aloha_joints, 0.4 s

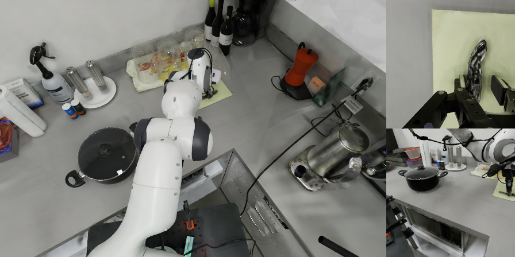R joints -17 70 -5 -55 -8 136 56, 763 -303 17, 12 -21 -97, 93 37 4, 38. Camera 21 -120 971, 49 -7 -87, -15 -99 -1
[-0.299, 1.230, -0.085, -0.967, -0.140, 2.378, 0.971, 0.44]

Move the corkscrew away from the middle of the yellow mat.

[-0.309, 1.232, -0.079, -0.966, -0.136, 2.385, 0.965, 0.00]
